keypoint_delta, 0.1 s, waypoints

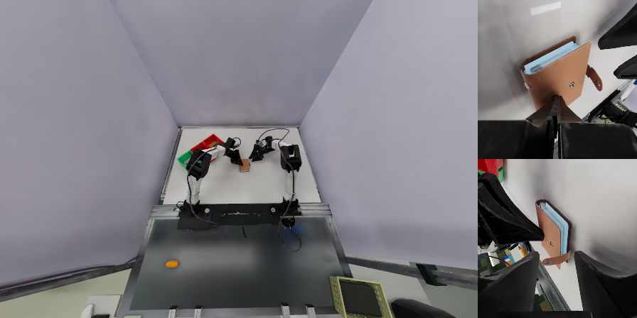R 104 912 551, -85 52 -5, 52 85 4, 43. L 25 922 508, 65 76 3, 76 -65 5, 0. Camera 954, 0 86 51, 100 0 0

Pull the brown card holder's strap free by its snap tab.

R496504498497492496499501495 L496520495487514491485511490
